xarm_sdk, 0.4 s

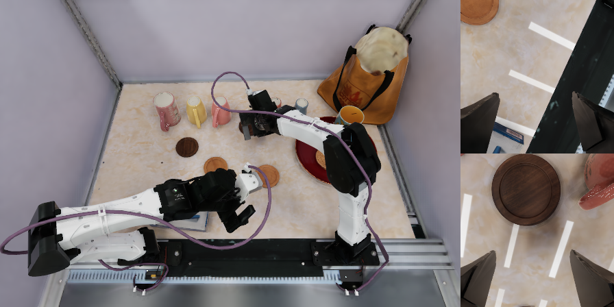R 430 -56 59, 57 16 -81, 26 -97 -1, 87. L 109 17 141, 22 -68 -70, -90 -41 12, 86. Camera -107 17 855, 49 4 -87, 1 -100 -4
right.set_servo_cartesian([430.5, -56.1, 59.1, -179.5, -36.1, 14.8])
right.set_gripper_position(845)
left.set_servo_cartesian([108.9, 17.5, 140.5, 170.2, -44.3, -58.4])
left.set_gripper_position(838)

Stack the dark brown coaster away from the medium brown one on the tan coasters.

right.set_servo_cartesian([452.6, -29.8, 39.8, -179.8, -37.4, 9.1])
right.set_gripper_position(850)
left.set_servo_cartesian([74.8, 66.4, 120.7, 177.6, -37.9, -69.7])
left.set_gripper_position(849)
